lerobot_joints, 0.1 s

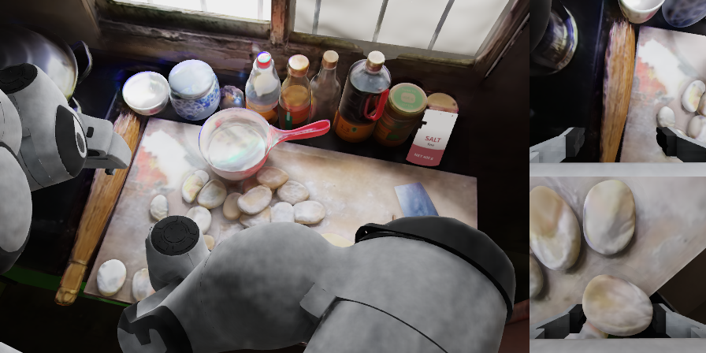R joints 55 33 11 -128 18 164 139, 215 232 33, -13 15 -98, -73 -68 0, 66. L joints -8 8 32 -149 -10 155 67, 401 455 132, 0 0 -100, 17 -99 0, 78. Camera 85 23 889, 44 9 -89, 20 -98 0
{"right_j1.pos": 54.9, "right_j2.pos": 33.4, "right_j3.pos": 11.5, "right_j4.pos": -127.8, "right_j5.pos": 17.8, "right_j6.pos": 164.5, "right_j7.pos": 139.3, "right_grip.pos": 85, "left_j1.pos": -8.4, "left_j2.pos": 7.8, "left_j3.pos": 31.9, "left_j4.pos": -148.6, "left_j5.pos": -10.3, "left_j6.pos": 154.9, "left_j7.pos": 67.4, "left_grip.pos": 100}

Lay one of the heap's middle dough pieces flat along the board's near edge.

{"right_j1.pos": 55.7, "right_j2.pos": 35.6, "right_j3.pos": 10.9, "right_j4.pos": -126.5, "right_j5.pos": 17.3, "right_j6.pos": 165.5, "right_j7.pos": 139.5, "right_grip.pos": 82, "left_j1.pos": -8.4, "left_j2.pos": 7.8, "left_j3.pos": 31.9, "left_j4.pos": -148.6, "left_j5.pos": -10.3, "left_j6.pos": 154.9, "left_j7.pos": 67.4, "left_grip.pos": 100}
